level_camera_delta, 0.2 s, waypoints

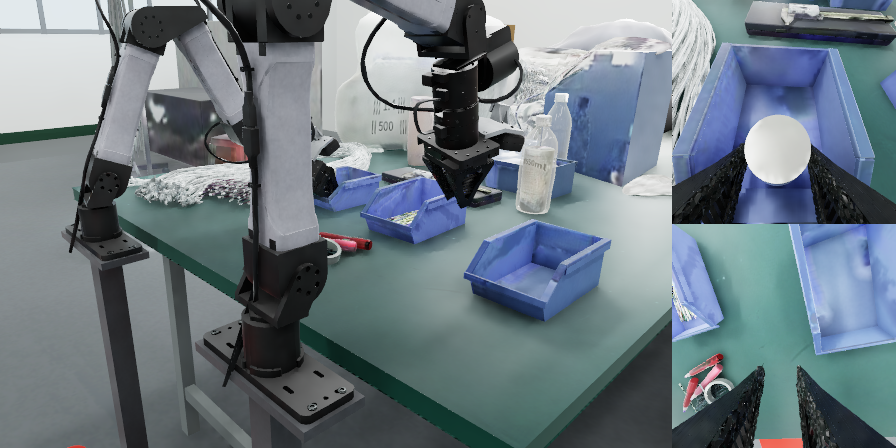R 177 216 741, 15 95 27, 45 17 -88, 32. L -18 323 1150, 62 61 50, 65 -3 -76, 57. Camera 357, 0 33 94, 100 0 0

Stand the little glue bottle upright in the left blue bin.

R470507511492480498492 L499448500502501500501
